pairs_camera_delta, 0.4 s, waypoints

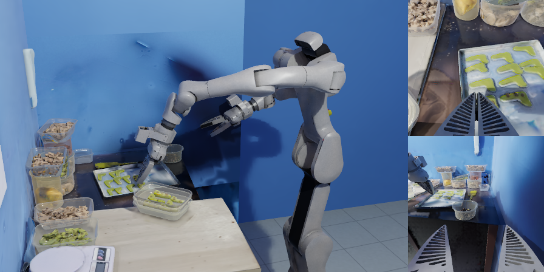R 15 -28 2124, -86 47 -18, -35 -31 88, 119. L -248 172 1743, -45 87 21, -24 -34 91, 2. Camera 803, 0 -94 -34

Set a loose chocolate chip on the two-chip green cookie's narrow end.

R: grip=-1 | L: position x=+2 y=+15 z=+1 rotation rx=-0.4 ry=+0.5 rz=-0.3 grip=-1
